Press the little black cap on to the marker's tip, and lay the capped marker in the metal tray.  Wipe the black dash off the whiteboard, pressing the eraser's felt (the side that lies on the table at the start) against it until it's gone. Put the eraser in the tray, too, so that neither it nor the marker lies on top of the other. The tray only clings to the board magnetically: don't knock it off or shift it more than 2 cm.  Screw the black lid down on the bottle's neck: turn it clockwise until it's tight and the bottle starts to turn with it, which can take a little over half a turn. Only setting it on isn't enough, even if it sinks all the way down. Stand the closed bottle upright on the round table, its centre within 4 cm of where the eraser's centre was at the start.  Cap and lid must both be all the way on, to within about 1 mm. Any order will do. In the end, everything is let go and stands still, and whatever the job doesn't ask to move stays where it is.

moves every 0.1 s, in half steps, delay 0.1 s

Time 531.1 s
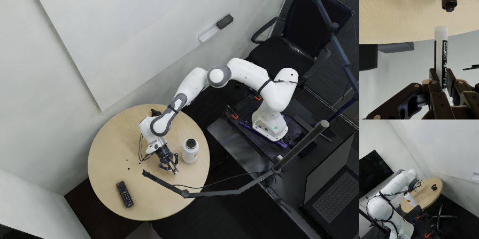C563 R499872355554546429582490556016e553784458

R487534477471496500490
R483520488482496504490
R482504495486496504490
R485496500486498504490e493496461
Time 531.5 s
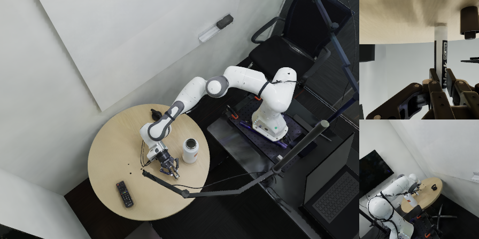C563 R500880350557534425581495559016e553795449

R486494504488498503490e493490466
R489496505491498504490
R492498506494496507490
R492498506495496509490
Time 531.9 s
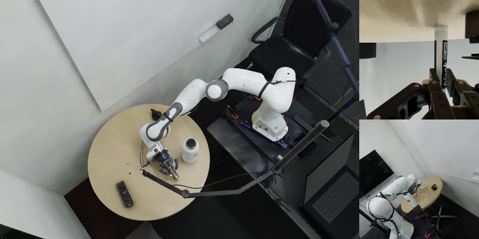C563 R500881350557531424581495559016e552796446

R492498506495496509490e494484483
R492498506495496509490e495484485
R492498506495496509490
R492498506495496509490
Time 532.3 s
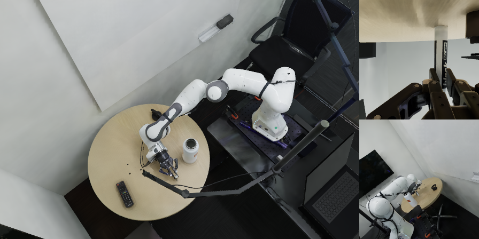C563 R499881350557530424581496559016e552795445

R494498505497498508490
R495498504
R497498504
R499498503
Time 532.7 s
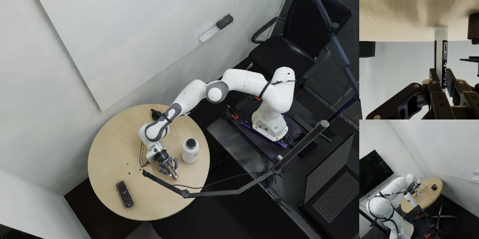C563 R499881350557531424580499560016e552794443

hold
hold
hold
R501498497
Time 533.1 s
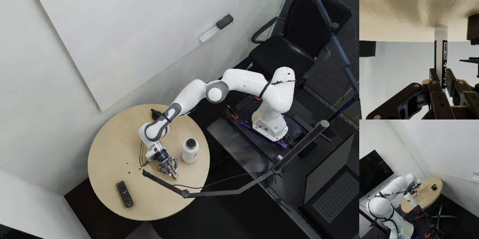C563 R498881351557532424580500560016e551794443

R501498497
R501498497
R501498497
R501498497
R501498497
R501498497
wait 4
R500498500500500500528
R500498500500500500528
R500498500500500500527
R501498502499500498518
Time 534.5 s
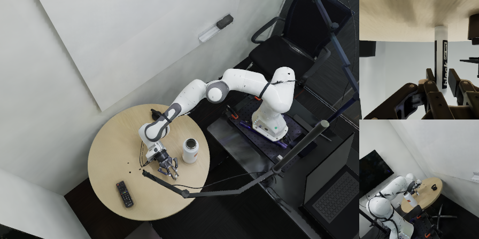C563 R498881350557532424580500560030e551794443

R501498502499500498509
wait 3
R492498512
R484498523
R469500547504500503500
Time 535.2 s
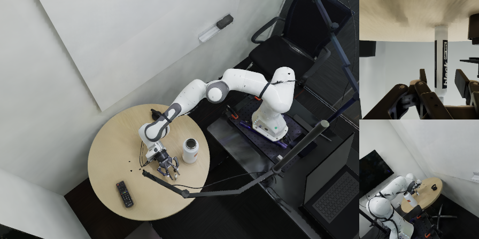C563 R498881350557532424580500560044e551794443

R459506568510500507500
R469514567520500515500e493452510
R487520561531498523500e491412518
R500524553541496532500
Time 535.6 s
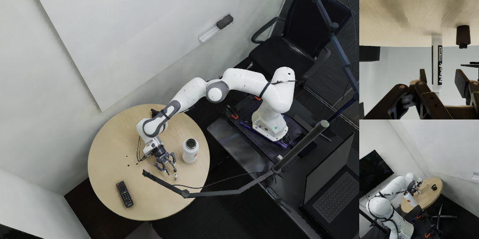C563 R493882359554538425581500558044e551791444

R513522547550494536500
R529528539549492534500
R540538534546492532500
R542540520533492520500
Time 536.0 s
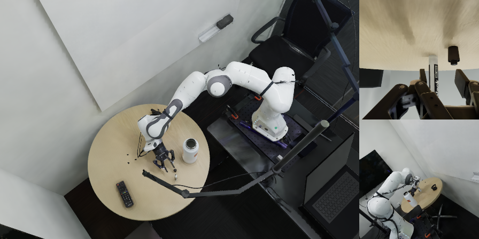C563 R490886364545561434582501557044e550777446

R541538507523494511500
R530530499513496505500
R519524493511496504500
R512518492508496503500
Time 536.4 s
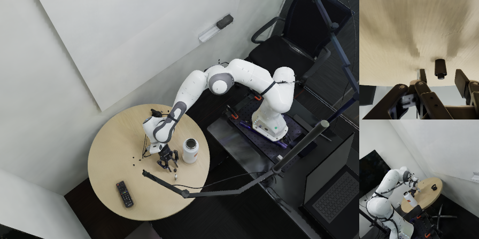C563 R495891365542569441581501559044e551770446

R507512490506496504500
R504510489506496504500
R504508489505496502500
R502508490505496502500
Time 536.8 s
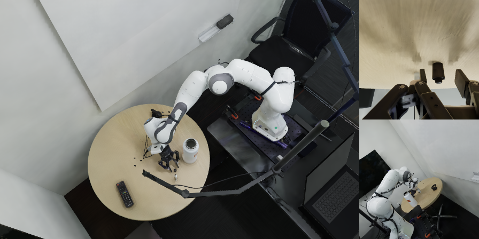C563 R496893365542569441581500559044e551770446

R502506490505496502500
R502506490505496502500
R502506490505496502500
R500504491
R498502492
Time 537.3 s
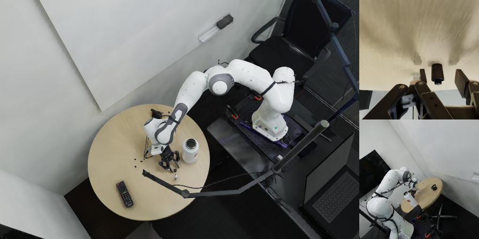C563 R497893365543570443580500560044e550770445

R496500495
R495500498
R496498500
R496498500
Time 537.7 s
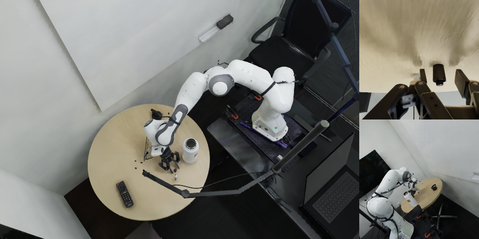C563 R497894364543571445580499560044e550770444

hold
hold
hold
hold
R501500497497500499460
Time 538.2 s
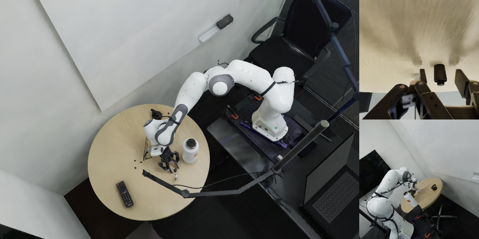C563 R496894364542571444580499560044e550770444

R502500499497500499460
R502500499497500499460
R502500499498500501469
R502500499498500501479
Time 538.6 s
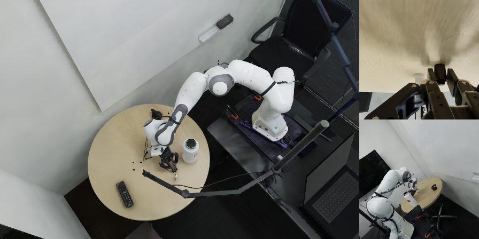C563 R496894364542571444580499560019e550770444

R500500500498500501484
R501500502500500500484
R500492500500500500484
R502486499
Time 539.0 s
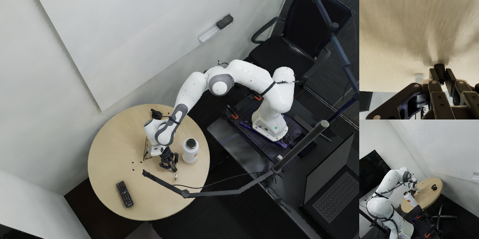C563 R496894364542571444580500560017e550770444

R502470499
R504456498
R505434502
R511416504
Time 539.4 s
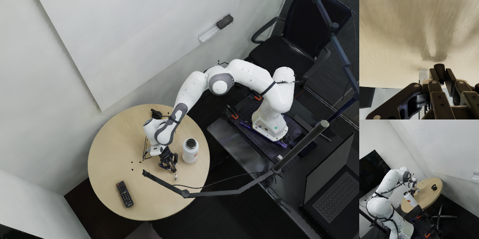C563 R495891363542570442580501559017e551769445

R514404507
R519398507505498497490
R521398508505498497490
R521398508
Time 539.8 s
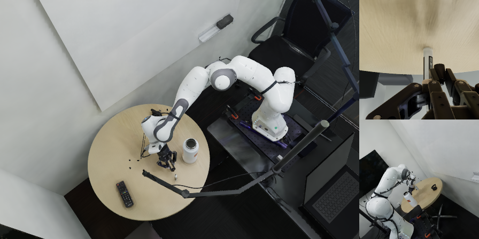C563 R494879362541570442580502560017e552762447

R524398504
R524398500
R525418482
R526440466
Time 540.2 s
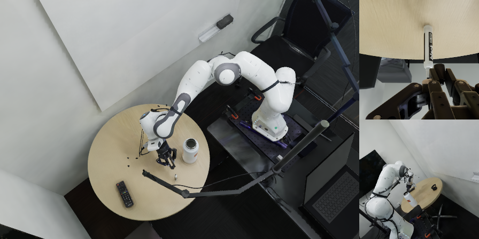C563 R494866361542571443579502561017e554753448

R525466460
R524484456
R519496460
R512498464
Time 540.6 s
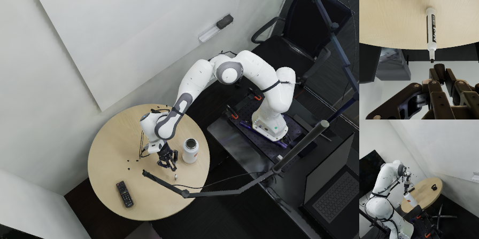C563 R497861356543571444579501562017e555750446

R506504471
R501508479502506499490
R499508487502506499490
R498506490502506499490
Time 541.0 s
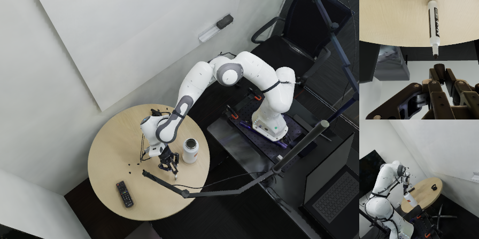C563 R498861352544571445578500562017e555750444

R497504493500506500490
R497504493500506500490
R497502493
R497502493
R498502496
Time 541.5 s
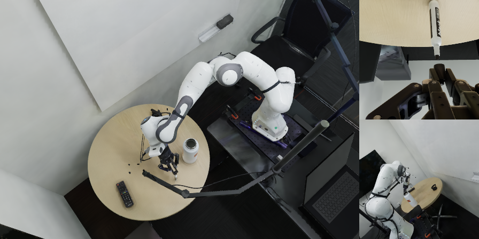C563 R498862352543570444579500561017e555751444

hold
hold
R501496502
R502494504
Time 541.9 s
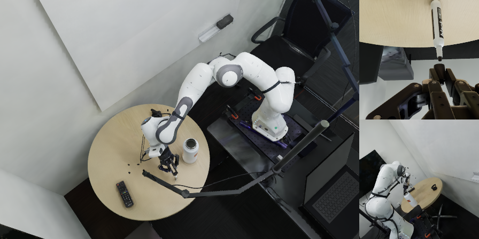C563 R498863351542570443581500559017e555751443

R502494504
R502496504
R504500503
R505502502
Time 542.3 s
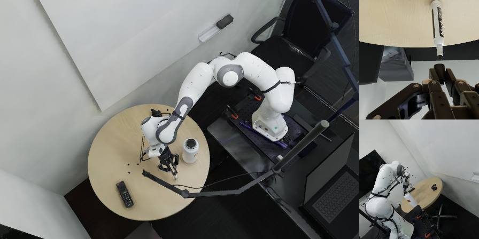C563 R497862351542571443580500559017e555750443

R504502500
hold
hold
hold
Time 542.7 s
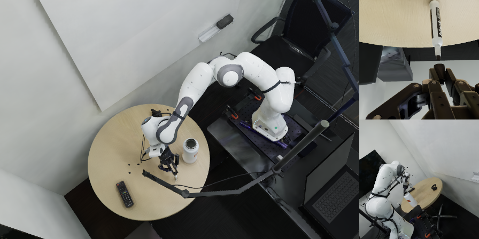C563 R498862351542571444580500560017e555749443

hold
R498502501
R498504501
R498506501
R498508501
R497512499
R499518498
R498524496
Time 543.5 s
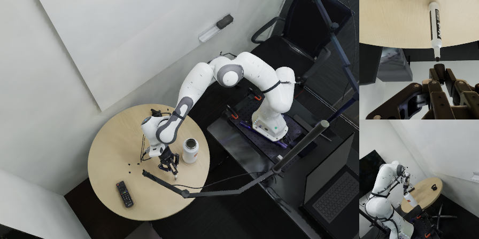C563 R498863352542571444580500560017e555750443

R497528495
R497534493
R496538491
R494542492
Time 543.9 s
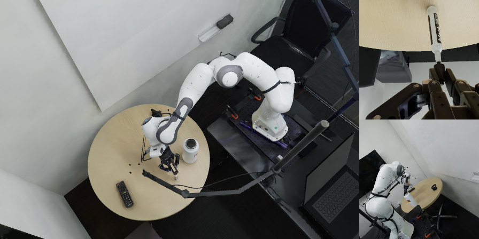C563 R499865352542571444580499560017e555750442

R493546490
R491544491
R489542490
R488536488
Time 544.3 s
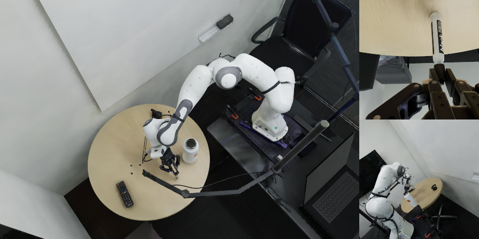C563 R499869353543571444580499560017e554752442

R489534490
R489530490
R489530490
R489530490
